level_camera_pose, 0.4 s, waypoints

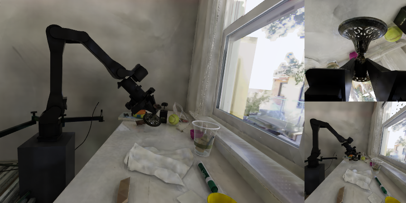R 24 140 692, 75 66 4, 28 -37 89, 19. Camera 248, 1 14 99, 100 -8 0
R506535423575566504528463589019

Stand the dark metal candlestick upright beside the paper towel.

R514539407585553497515483597000
